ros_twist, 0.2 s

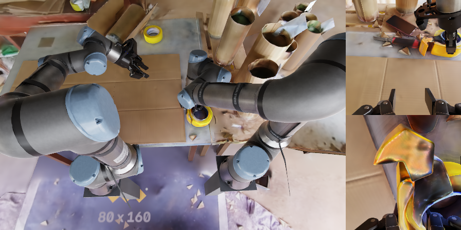R 304 -116 45, -34 6 -94, -20 -98 1, 37. L 459 96 187, 5 -64 -77, -100 -7 0, 48. Camera -159 -20 928, 45 -1 -89, -4 -100 -1

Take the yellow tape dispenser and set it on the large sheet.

right_twist: {linear: {x: 0.000, y: -0.001, z: 0.057}, angular: {x: 0.00, y: 0.00, z: 0.00}}
right_gripper: {position: 0.000}
left_twist: {linear: {x: 0.000, y: 0.000, z: 0.000}, angular: {x: 0.00, y: 0.00, z: 0.00}}
left_gripper: {position: 0.048}
